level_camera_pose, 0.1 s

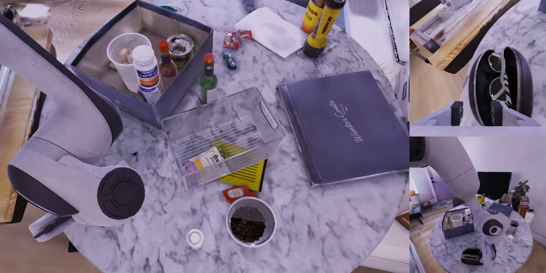R -272 586 140, -57 81 15, 65 33 68, 34. Camera 670, 0 89 45, 100 0 0
R432647285443581515565533568034

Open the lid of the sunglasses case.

R426636296471595509576517563030
